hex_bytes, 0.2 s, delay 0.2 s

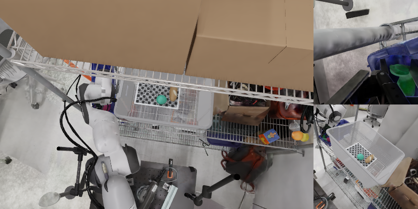R -371 1260 330, -28 88 -39, 28 46 84, 35. Camera 1328, 0 96 29, 100 0 0

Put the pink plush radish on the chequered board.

8018008018027FA806A2E
